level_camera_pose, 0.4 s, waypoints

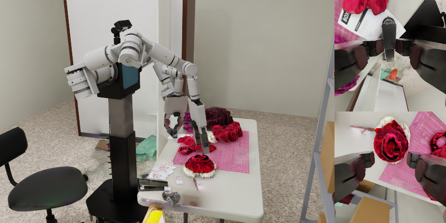R 194 757 1493, 17 99 3, -21 0 98, 101. L 37 865 1965, -10 98 16, -93 -4 -36, 30. Camera 900, 0 34 94, 100 0 0
R549689623517599503479500598101 L509716741490598516407496464030

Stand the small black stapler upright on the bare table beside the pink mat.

L509707741490598515407496464029
